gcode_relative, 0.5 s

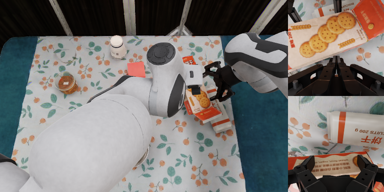R 562 -259 91, -6 48 -87, -93 -35 -13, 85. L 518 -152 115, 4 -31 -95, -100 -1 -4, 1. Camera 236 -14 844, 36 0 -93, 2 -100 1

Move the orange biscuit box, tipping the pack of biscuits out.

T1 G91 G1 X-52.6 Y8.8 Z-6.2 A-1.7 B3.6 C-0.3 S84.9
T2 G91 G1 X-51.0 Y8.9 Z-5.8 A1.7 B1.3 C0.1 S0.0
